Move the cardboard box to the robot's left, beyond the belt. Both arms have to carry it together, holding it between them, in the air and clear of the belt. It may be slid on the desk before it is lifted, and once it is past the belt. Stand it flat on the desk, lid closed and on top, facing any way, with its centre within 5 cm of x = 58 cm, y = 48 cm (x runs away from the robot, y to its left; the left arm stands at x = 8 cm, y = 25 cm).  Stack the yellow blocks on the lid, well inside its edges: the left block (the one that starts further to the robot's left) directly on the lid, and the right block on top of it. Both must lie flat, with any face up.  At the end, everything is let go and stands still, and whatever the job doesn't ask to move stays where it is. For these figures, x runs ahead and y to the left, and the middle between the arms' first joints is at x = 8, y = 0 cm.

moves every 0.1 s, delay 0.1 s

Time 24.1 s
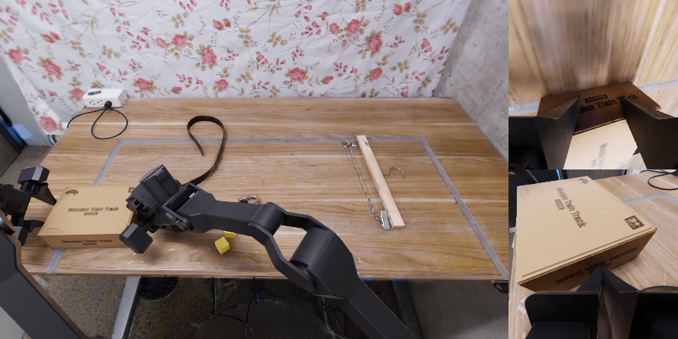C547 R427649349425558532541502591000 L374650350526593526500473596049

R511491497 L493494500502502501500
R512492498500501499500 L494491498503505503500
R510490497 L496489497503507504500
R509491498 L497490497502506504500
R510492498499501499500 L499489497502505504500
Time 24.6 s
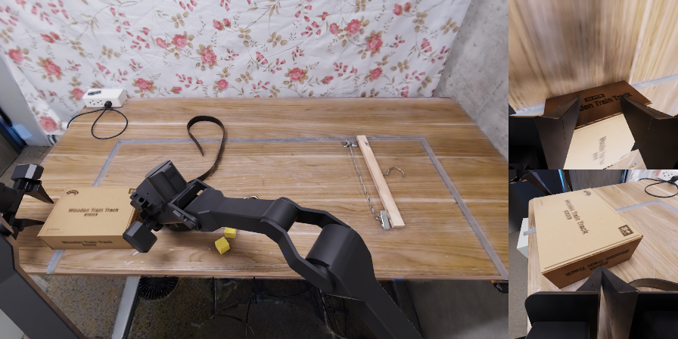C547 R431644348425558533541502591000 L371646349524593528509469595049

R511491498 L500490496503506504500
R511490497500502500500 L501488496503507504500
R511490497 L502489496503507504500
R510491499500502500500 L502489497503506504500
R510491499 L503491495502507504500
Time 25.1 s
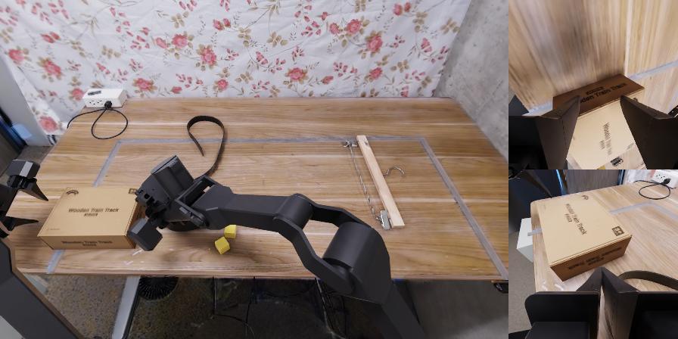C547 R436639347426558534543502590000 L372641347521593530521466591049

R512491499500502499500 L505493494502508504500
R513492498 L507493493503508504500
R512492498 L506493493503507505500
R509495499499501500500 L505495495502505503500
R509494499500502500514 L506497495502507504507
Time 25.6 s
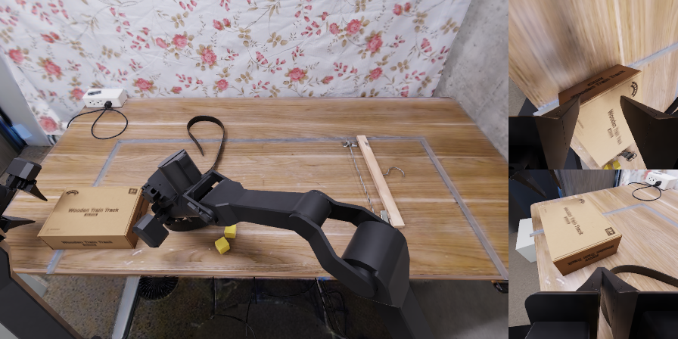C547 R442634346427558536545502589000 L374638344518593532534463587050

R511494499500502499505 L508498494503510506507
R513493499 L508498493503511507505
R513493500500502500500 L509498493503510506500
R514493500500502500509 L509499493503508505500
R514494499499503500509 L510500493502508504500
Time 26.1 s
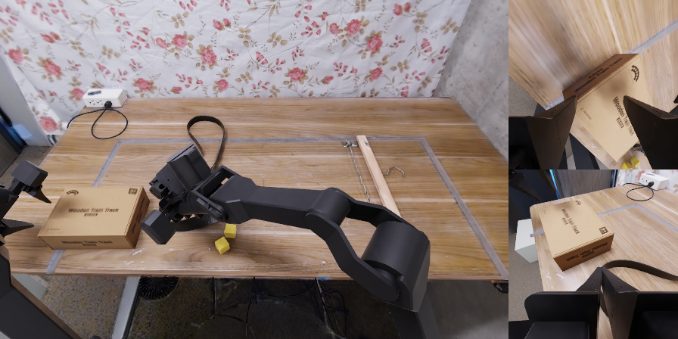C547 R447631346428559538548502588006 L378637341515593535551463578057

R514494499499503500505 L510499493502508504500
R511495500 L507500494502506503500
R511496500500502499506 L507500495502506504509
R514496500500502499508 L509500494502506504509
R516496500500503499500 L510500493502507505506
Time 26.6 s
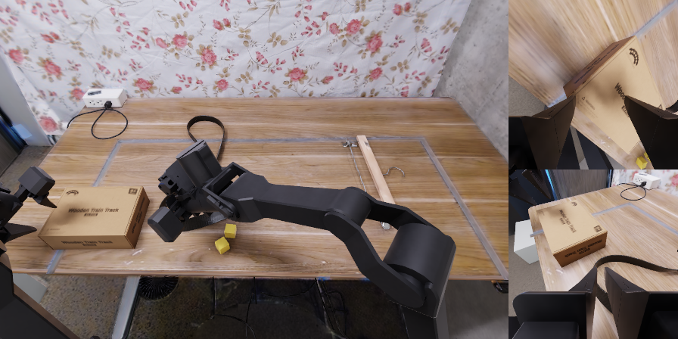C547 R454628346430559540551503586013 L382637337513592536562464570067

R515495501 L510500493502507504500
R512496500500502500500 L508499494502506504500
R512496500500502500500 L508499494501506504500
R514496500500503500500 L509500494501507504500
R514496500 L509500493502508505500
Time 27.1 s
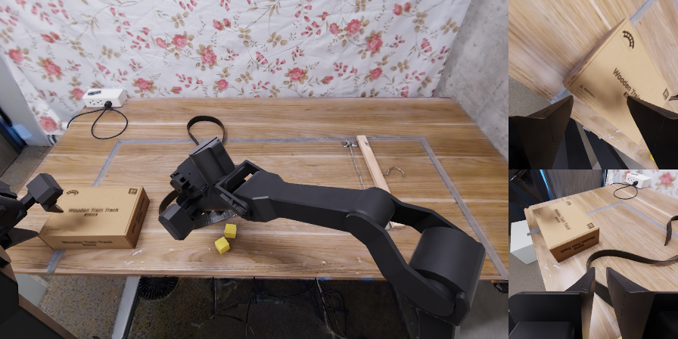C547 R460625346432559543555502584013 L386636334511592538572467561066

R515496500500503499500 L509500493502508505500
R512496500 L508500494502506504500
R513497501499503499508 L508500494501506503509
R514497500499503500508 L509500493501507504509
R516497501500503500506 L510499493502507505505
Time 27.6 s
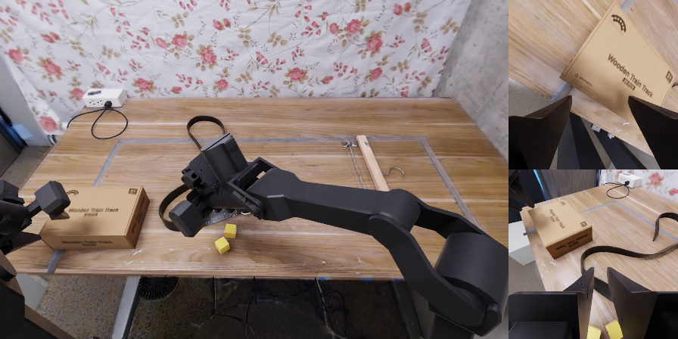C547 R466623346434560545558503582023 L390636331509592539580470552077

R515497500500503500500 L509500493502507505500
R512497501 L508500494502506504500
R512496501500502499500 L508500494502507504506
R514497500500503499500 L509501494501508505506
R516497500500503499500 L509500493502508506500
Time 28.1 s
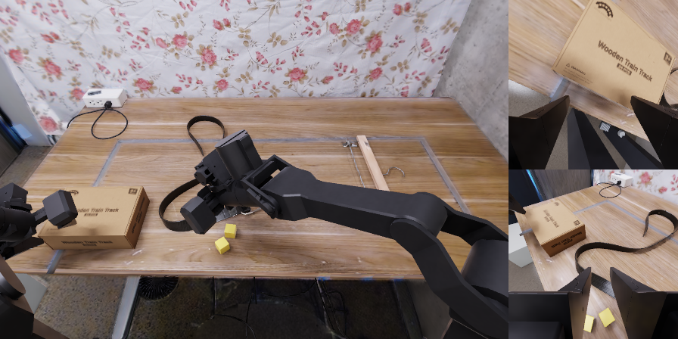C547 R472621346436560548561502579022 L394636328507591541588475541080

R515497500499503500500 L509500493502508505500
R514496500499503500505 L509501493502510507505
R514497500500503500505 L509502494502513509505
R511498500 L507501495502510507500
R510498500500502499500 L506502496502507505500
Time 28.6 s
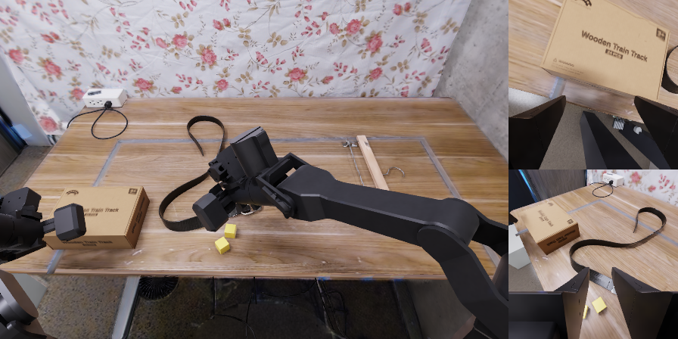C547 R479619346438560550565503576027 L398637325504590544596485523084

R510497500 L506504496501506504500
R511498500500502500500 L506504496501506504500
R510498501500503500500 L505503497501505503500
R509498501 L505503497501504503500
R507497500 L505504497501504503500
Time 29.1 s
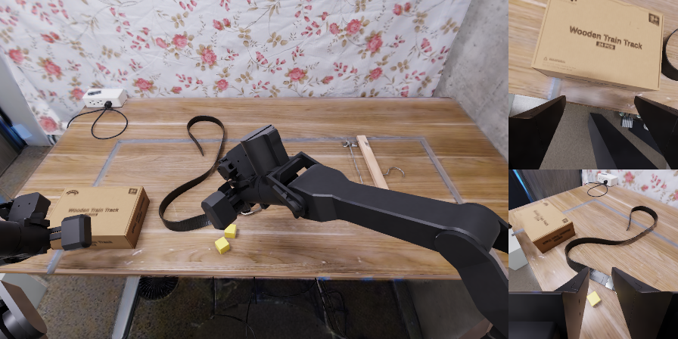C547 R483617346440561552567502574027 L400638324502589546598490515084

R507498500500502500500 L504503498501504503500
R506499500500502500507 L502503499500503502500
R506499500500501500507 L502503499500503502500
R505500500499501500505 L501504499500503502500
R505500500 L501504499501503502500
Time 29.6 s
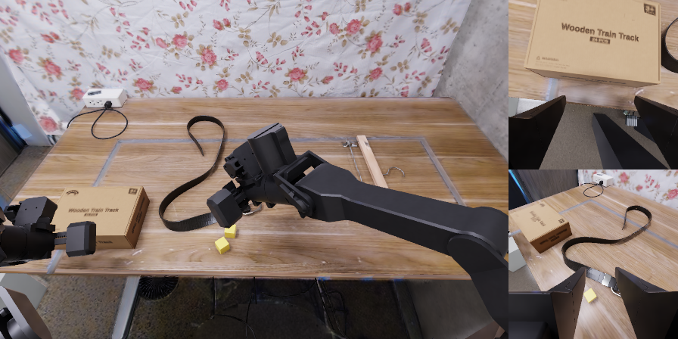C547 R487617347441561554569503572035 L401640323501589546599494509084

R504499499 L501503500501503502500
R505499499500501500500 L501504500
R505499500 L501503500500502501500
R505499500 L501503499500502502500
R505500500500501499500 L502503500501503502500
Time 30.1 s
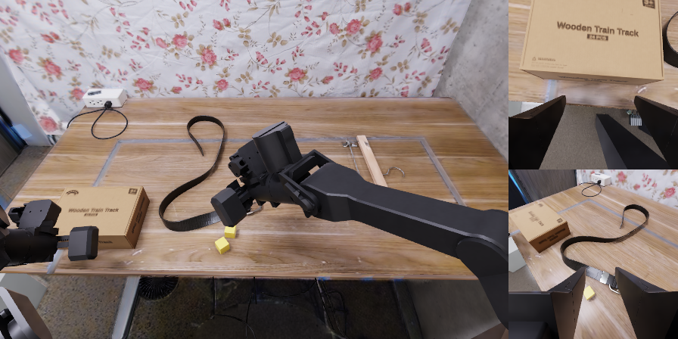C547 R489616347442561554570503572035 L401642323501588547600496506084

R504499500 L502503500501503502500
R504499500500502500500 L501503500500503502500
R505500500 L501504500
R504500500 L501502500501501501500
R502500500 L501502499
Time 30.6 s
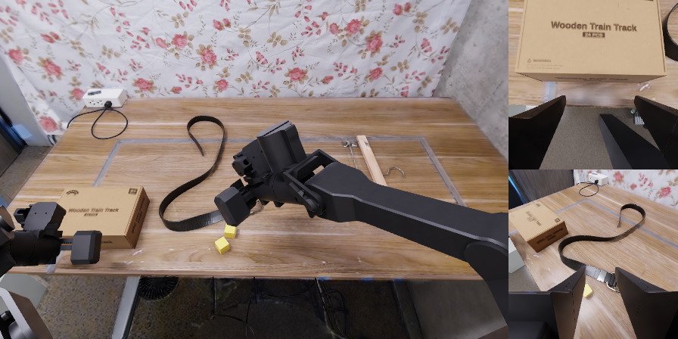C547 R491615347443561555571503570035 L402643323500588547600499502084

hold
hold
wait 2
R506499500500501500500 L500504502
R511497500500502500500 L500509503
R515496501500504500500 L500512504
